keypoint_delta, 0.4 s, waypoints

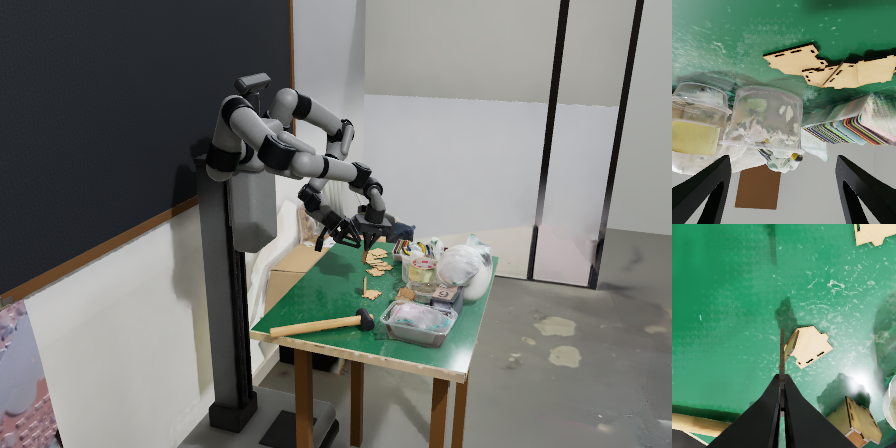R 94 688 1679, -20 98 1, 96 19 22, 2. L 70 724 1812, 76 63 -14, 8 13 99, 66. Camera 832, 0 34 94, 100 0 0

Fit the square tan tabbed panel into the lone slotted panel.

R497499487517503493507500496 L521494517471526516491520507
